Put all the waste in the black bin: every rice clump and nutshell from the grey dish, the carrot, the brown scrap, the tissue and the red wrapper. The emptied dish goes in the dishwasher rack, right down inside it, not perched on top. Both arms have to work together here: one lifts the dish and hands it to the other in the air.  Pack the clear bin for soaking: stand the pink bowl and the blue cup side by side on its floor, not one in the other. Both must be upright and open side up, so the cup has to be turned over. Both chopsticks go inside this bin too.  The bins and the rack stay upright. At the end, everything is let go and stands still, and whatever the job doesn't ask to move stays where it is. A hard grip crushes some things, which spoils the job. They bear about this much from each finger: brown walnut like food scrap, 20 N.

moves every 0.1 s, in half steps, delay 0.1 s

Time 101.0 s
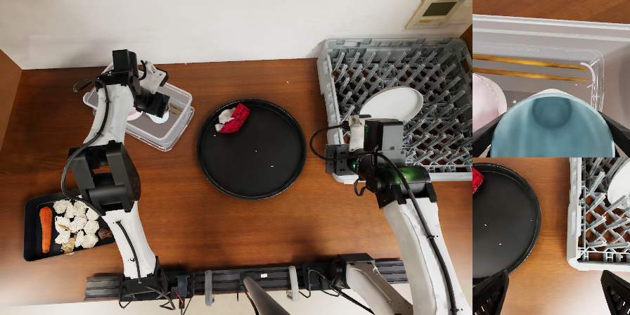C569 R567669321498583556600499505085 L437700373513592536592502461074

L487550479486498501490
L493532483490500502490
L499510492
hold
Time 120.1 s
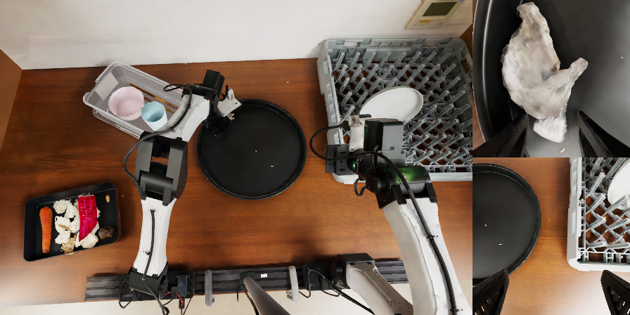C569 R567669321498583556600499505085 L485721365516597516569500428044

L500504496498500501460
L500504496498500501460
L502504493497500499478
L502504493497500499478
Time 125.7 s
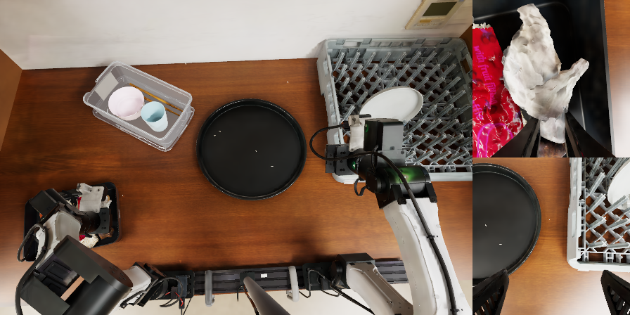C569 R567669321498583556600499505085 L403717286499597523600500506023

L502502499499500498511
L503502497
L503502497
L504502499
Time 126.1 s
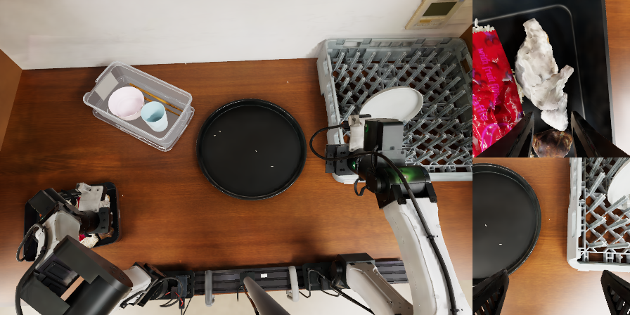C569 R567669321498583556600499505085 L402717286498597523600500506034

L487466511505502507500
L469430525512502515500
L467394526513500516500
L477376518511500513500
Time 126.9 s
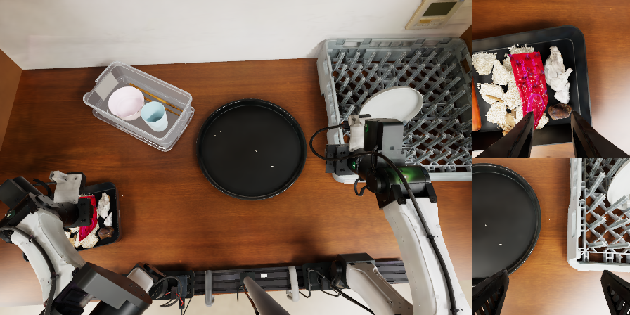C569 R567669321498583556600499505085 L398690287492596527599504516034

L456442466504402500500
L451446464507396502500
L456456464507400502500
L460464464506406500500
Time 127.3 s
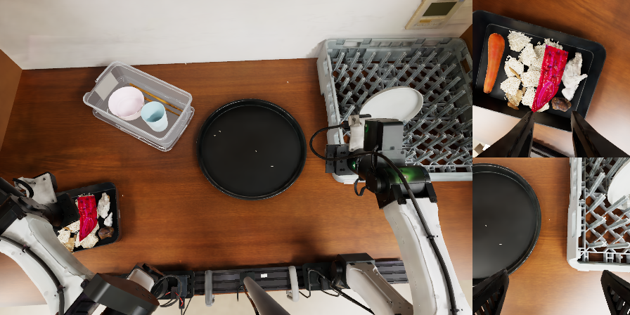C569 R567669321498583556600499505085 L392681283480595524581502558034

L471478471504426500500
L477486475503442501500
L486492482501462502500
L490492485499476503500
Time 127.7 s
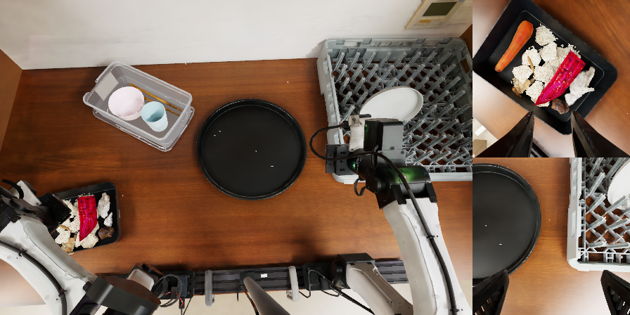C569 R567669321498583556600499505085 L389679281475595520561499579034

L491492488499484503500
L492492490497488503500
L493494492498490505500
L494496491497492503500
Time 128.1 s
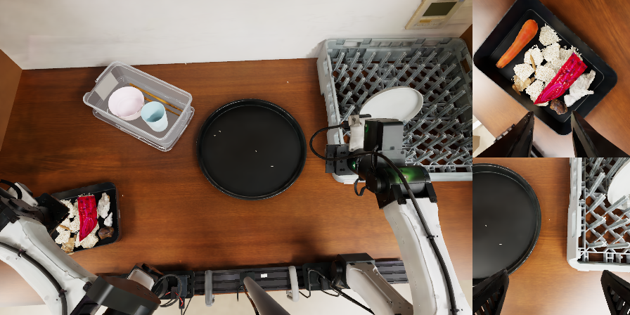C569 R567669321498583556600499505085 L388678280474595520557499582034

L495496493497494503500
L497496497
L499496498
hold
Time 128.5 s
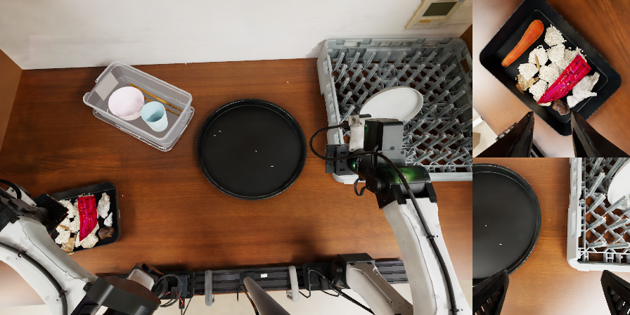C569 R567669321498583556600499505085 L388678279473595518555500584034

hold
hold
hold
hold
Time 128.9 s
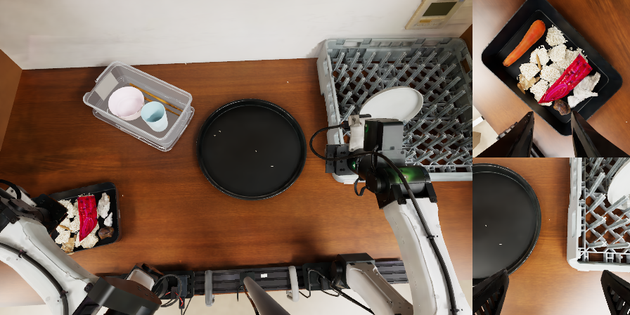C569 R567669321498583556600499505085 L388678279472594517554501584034

hold
hold
hold
hold
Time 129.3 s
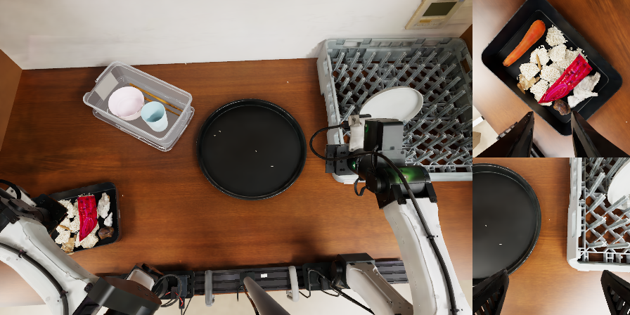C569 R567669321498583556600499505085 L388678279472594517554501584034

hold
hold
hold
hold
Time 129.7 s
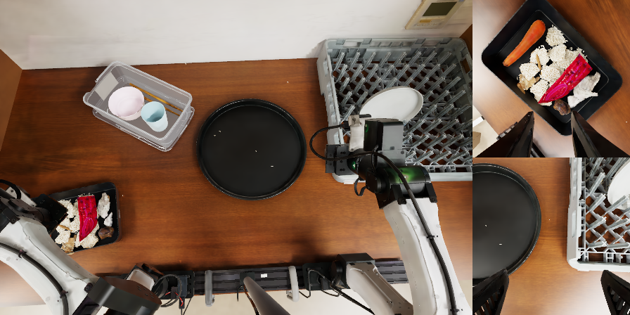C569 R567669321498583556600499505085 L388677279472594517554501584034

hold
hold
hold
hold
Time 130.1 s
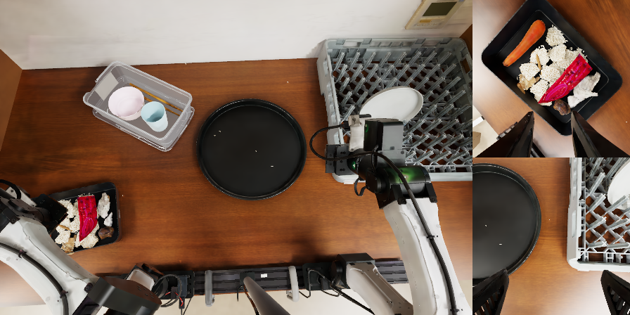C569 R567669321498583556600499505085 L388677279472594517554501584034

done
